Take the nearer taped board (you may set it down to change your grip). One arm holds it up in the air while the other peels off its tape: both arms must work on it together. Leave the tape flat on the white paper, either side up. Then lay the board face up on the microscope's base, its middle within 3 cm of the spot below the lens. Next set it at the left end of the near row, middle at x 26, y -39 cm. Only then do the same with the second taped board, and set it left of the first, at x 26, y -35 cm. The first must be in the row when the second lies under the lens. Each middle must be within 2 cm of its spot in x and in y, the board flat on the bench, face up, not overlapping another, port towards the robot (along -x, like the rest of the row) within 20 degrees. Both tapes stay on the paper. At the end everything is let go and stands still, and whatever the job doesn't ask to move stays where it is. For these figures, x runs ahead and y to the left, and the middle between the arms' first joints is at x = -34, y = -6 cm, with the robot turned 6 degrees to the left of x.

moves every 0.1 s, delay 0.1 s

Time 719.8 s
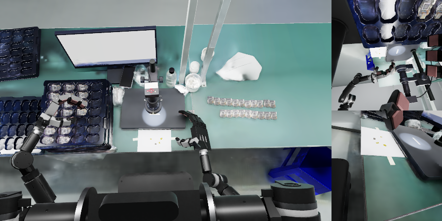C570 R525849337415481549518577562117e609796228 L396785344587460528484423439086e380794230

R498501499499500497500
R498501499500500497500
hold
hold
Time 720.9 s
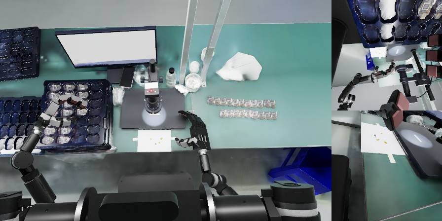C570 R525850337414485549522576561117e608796227 L396785344587460528484423439086e380794230

R503501501
R503501501
R503500501
R503500500
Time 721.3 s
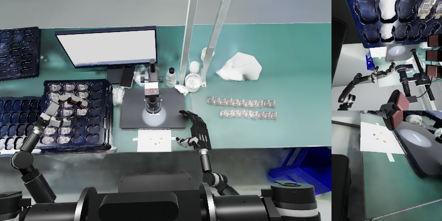C570 R526850337414485549521576561117e608796227 L396785344587460528484423439086e380794230

R502500500
R502501500
R503501500
R503500500
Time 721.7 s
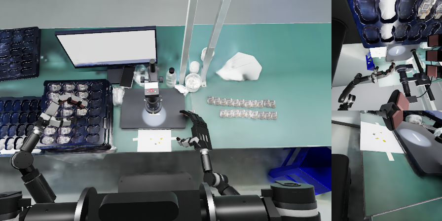C570 R527850337414485549521576561117e609796227 L396785344587460528484423439086e380794230

R502500500
R502500500
R503500500
R502500500
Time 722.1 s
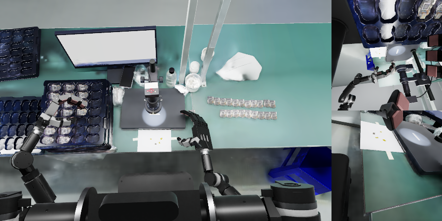C570 R528850337414485549522576561117e610796227 L396785344587460528484423439086e380794230

R502501500
R502501500
R502500500
R502500500
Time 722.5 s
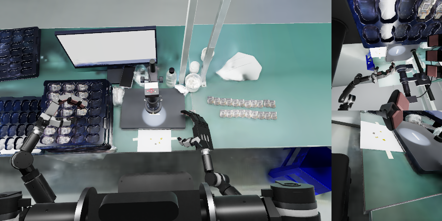C570 R529850337414485549521576561117e610796227 L396785344587460528484423439086e380794230

hold
hold
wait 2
R503500499
R504500500
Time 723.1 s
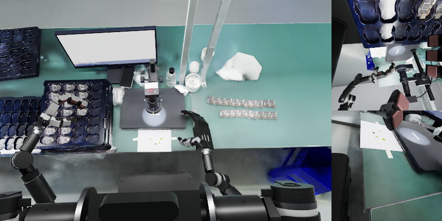C570 R530850337414485549522576561117e611796227 L396785344587460528484423439086e380794230

R504500500
R504500500
R503500500
R503500500
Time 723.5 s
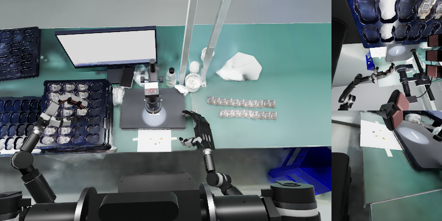C570 R531850337414485549522576561117e612796227 L396785344587460528484423439086e380794230

R503500500
R503500500
R502500500
R502500500
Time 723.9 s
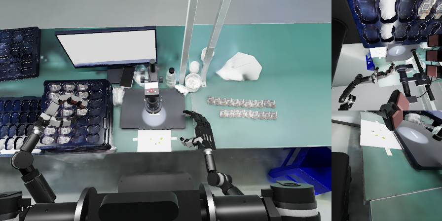C570 R532850337414485549522576561117e613796227 L396785344587460528484423439086e380794230

R503500500
R503500500
hold
R501500500
